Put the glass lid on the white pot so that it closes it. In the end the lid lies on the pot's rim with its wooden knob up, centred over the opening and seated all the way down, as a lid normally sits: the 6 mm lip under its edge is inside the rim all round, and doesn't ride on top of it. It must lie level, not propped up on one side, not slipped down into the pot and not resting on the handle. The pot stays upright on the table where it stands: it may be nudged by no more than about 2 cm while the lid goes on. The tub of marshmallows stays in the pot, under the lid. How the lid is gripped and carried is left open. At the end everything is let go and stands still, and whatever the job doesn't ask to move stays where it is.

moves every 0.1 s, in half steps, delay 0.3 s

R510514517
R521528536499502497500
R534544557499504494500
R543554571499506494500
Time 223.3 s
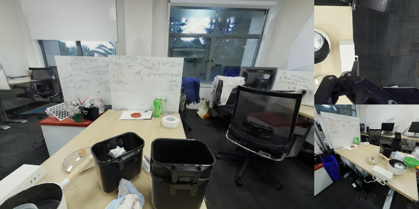C517 R362507298474597502404474505089e372449177

R550558578497506493500
R541542557
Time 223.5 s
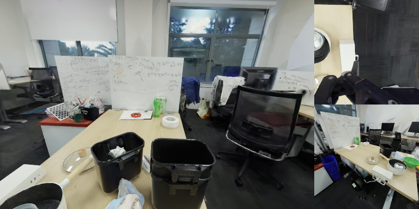C517 R363509300475597503403475506089e372448178

R541540560
R543536564499500494500
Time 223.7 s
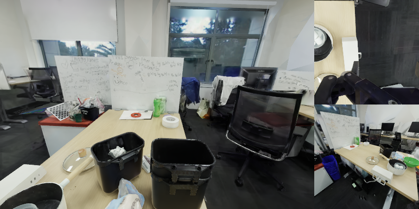C517 R365513305476597503403476508089e372446183

R550538576500502493500
R541528560499502494500
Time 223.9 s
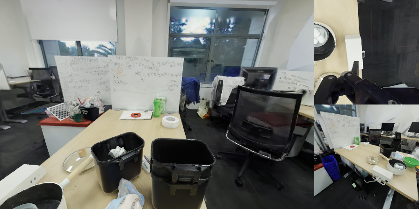C517 R368518309477597502403477510089e372445187

R541530564499502494495
R544534569499500494495
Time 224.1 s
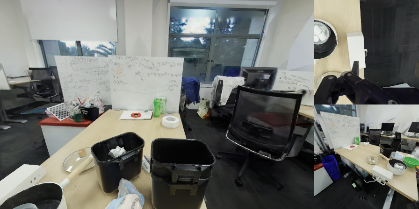C517 R370521313478597503403478511089e372443191

R550540578500502493495
R540530562
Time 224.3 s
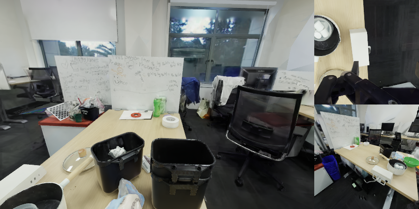C517 R373524317479598503403479512089e373442196

R542534566499500494500
R544536569499500494500
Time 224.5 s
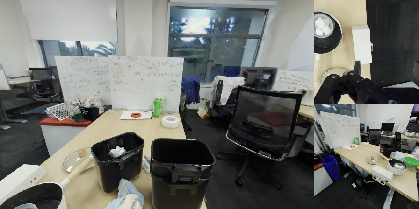C517 R375527321480598503403480513084e373442201

R550540578499502494500
R541530564
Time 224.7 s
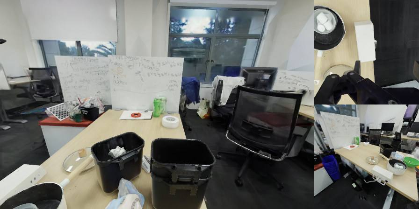C517 R377530325481598503403481514084e374441206

R543534568499500494500
R545538572497500493500
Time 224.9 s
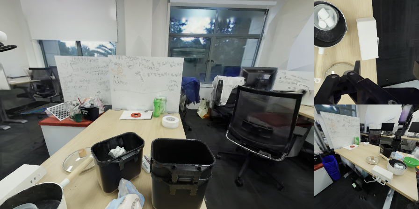C517 R379533329482598503403482515084e375441210

R549542580498502492500
R541532564499502494500
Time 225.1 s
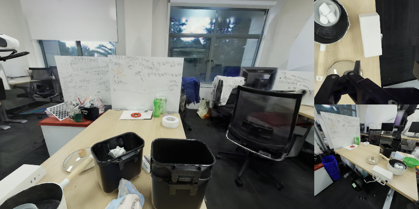C517 R382536333483599503403483516084e375441216

R543536568499502494495
R545538572499504494495
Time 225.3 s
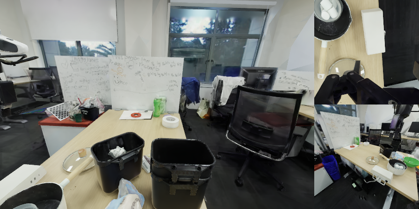C517 R384539337484599502403484517084e376441220

R549542580498504492500
R541532564499504494500
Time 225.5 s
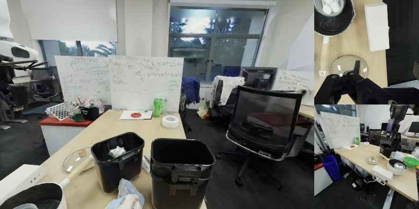C517 R387542341485599502403485518083e377442226

R541538567499504494500
R542540573499506494500
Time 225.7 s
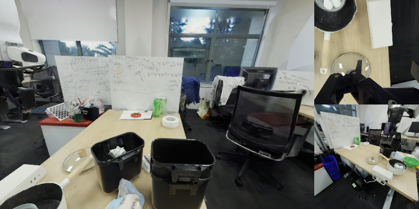C517 R389545345486599502403486518079e378443230

R549546580498506492500
R540534566498506492500
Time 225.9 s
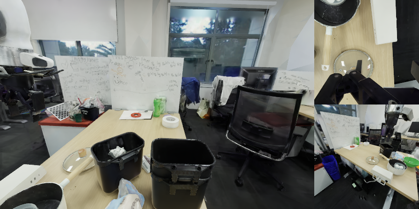C517 R391548349487599502403487519079e379444236

R541540567498506492500
R542544570498508492500
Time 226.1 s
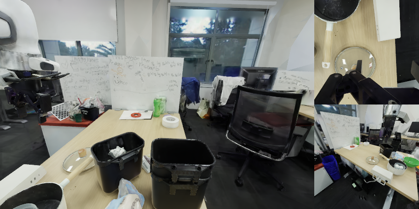C517 R394551353488599502403488520079e380446240

R546552578498508492500
R539540563499508494500
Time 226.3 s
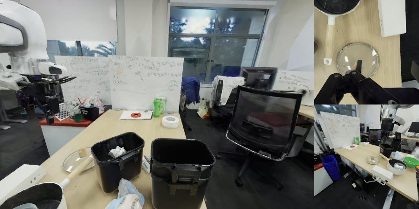C517 R396555357490599501403490520079e381448245

R540548566499508494500
R541552567500508493500
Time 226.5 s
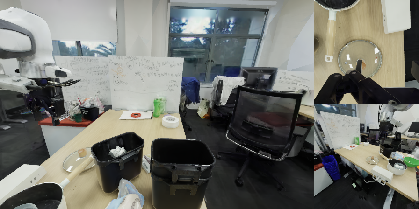C517 R398558361491600501403491521079e382450249

R543560571498508492500
R535546558498506492500
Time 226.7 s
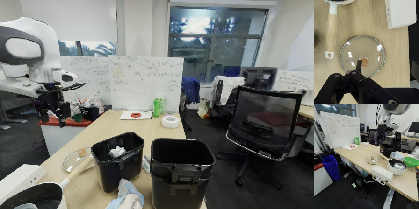C517 R400562364492600501403492522079e383452254

R534554557498508492494
R534562557500508493494
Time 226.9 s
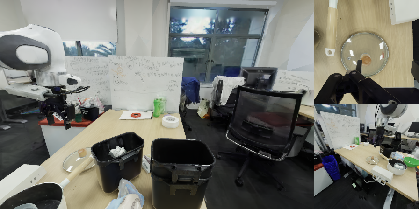C517 R403566368493600501403493523079e383455258

R534566557500508493495
R529556549500508493500
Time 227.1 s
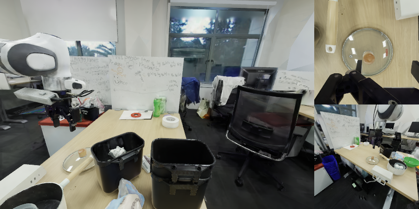C517 R405570371494600500403494524078e384458262

R525552541500506493500
R521544534500506493500
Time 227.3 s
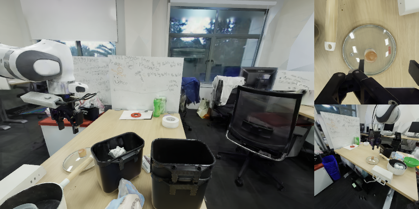C517 R406575374495600500403495525072e385461266

R518540530500506493500
R516534526500506493500
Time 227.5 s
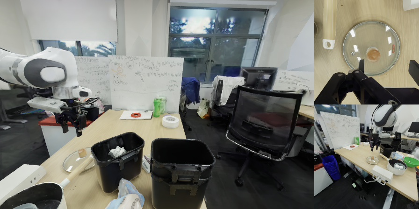C517 R407580376495600500404496527072e386464269

R516528523500506493500
R512522521500504493500
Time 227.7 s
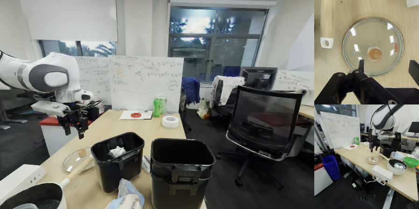C517 R408583377496600500404496527072e386467271

R512518521500504493500
R511516520500504493500
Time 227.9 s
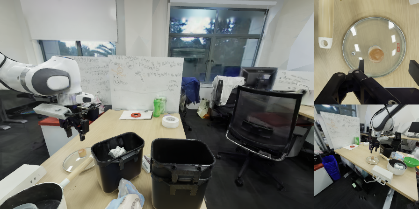C517 R409586378497600500404497528072e386468273

R512516518502504494500
R512518518502504494500
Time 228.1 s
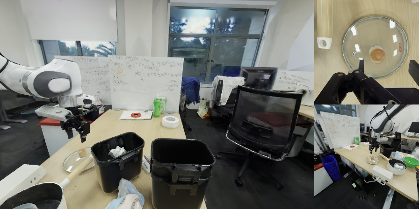C517 R409588379497600499404497528072e386470274

R511512515502504494500
R511506515501504496500
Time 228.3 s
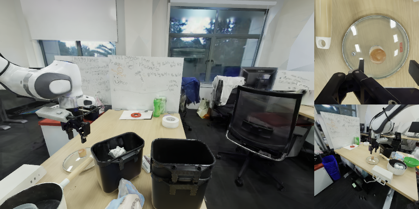C517 R409589379497600499404498528072e386470275

R510500514501504496500
R510498514501504496500
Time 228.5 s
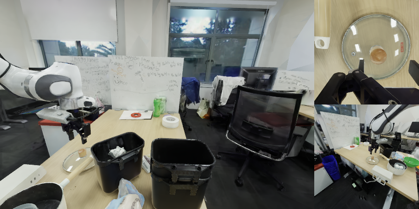C517 R409591379498600500404498529072e386471275

R508498513501504496500
R508498513501504496500
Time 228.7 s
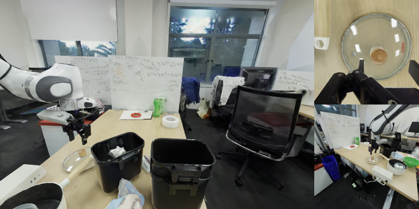C517 R409592379498600500404498529072e386472275

R508500510
R504500508
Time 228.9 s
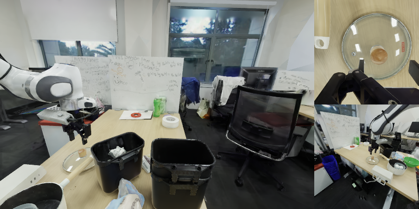C517 R410591380498600500404498529072e386472276

R502500504
hold
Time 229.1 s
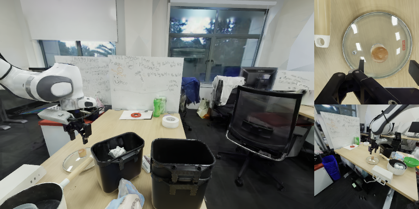C517 R410591380499600500405499530072e386472276

hold
hold
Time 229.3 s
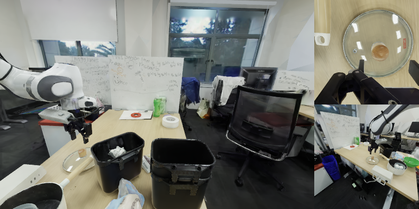C517 R410591381500600500405500530072e386472276

hold
hold
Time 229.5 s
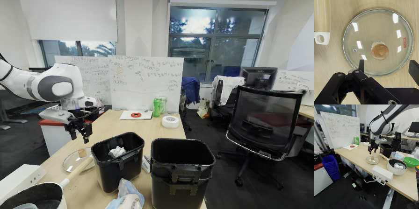C517 R411591382500600500405500531072e386473276

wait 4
R501520496
R502540494
R503556495
R504562498
R505558503
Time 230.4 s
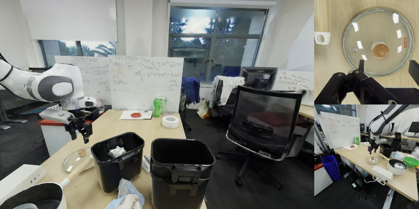C517 R411592381500600500405500531072e386473277

R505548506
R506538509
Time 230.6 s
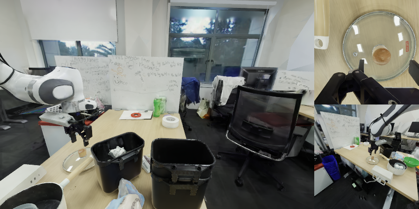C517 R411596380500600498405500531072e386474278

R505530511
R505524511
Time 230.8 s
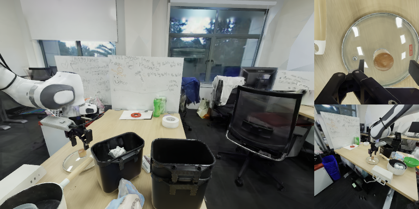C517 R411600380500600498405501531072e386476279

R504520512
R504518512
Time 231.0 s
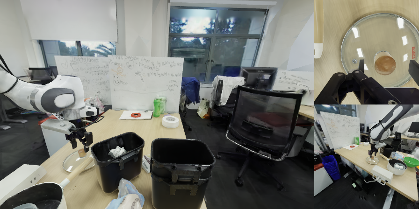C517 R411603379500600498405501531072e386478280

R504518512
R504514512
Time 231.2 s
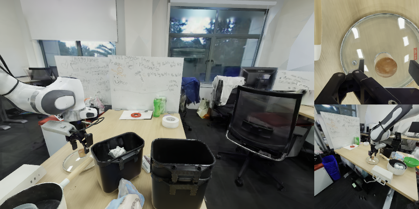C517 R411604379500600498405501531072e386478280

R504512512
R504510512504498501492
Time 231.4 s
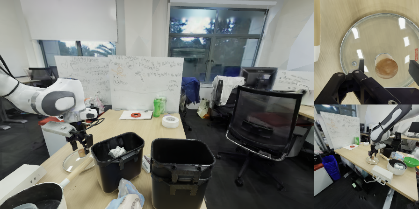C517 R411605379500600498405501531072e387479281

R504508512504498501492
R504508512504498501488
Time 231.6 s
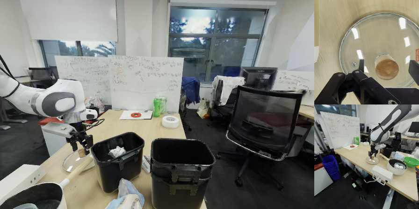C517 R411606379500600498405501531072e387479281

R502508511504498501495
R503508509504500501491
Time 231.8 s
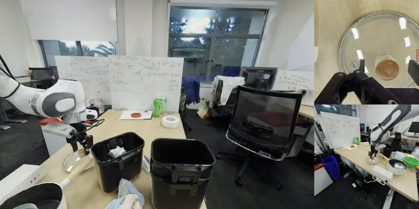C517 R411606379500600498405501531067e387479281

R501506506503500502495
R499504504502500501492
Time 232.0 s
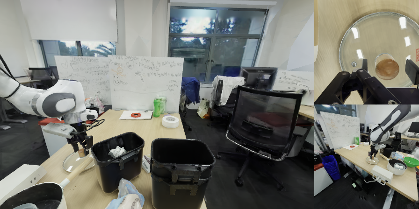C517 R411607380501600498405501531061e387480281

R499502502
R496500502501498503460
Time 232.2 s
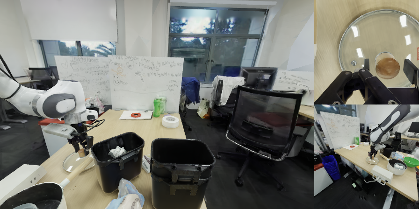C517 R411607380501600499405501531056e387480281

R496500502501498503460
R496500499501498503460
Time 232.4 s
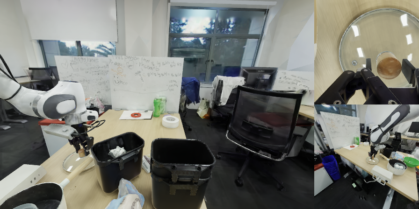C517 R412608381501600499405501531051e387480282

R496500499501500503463
R496502499501500503463
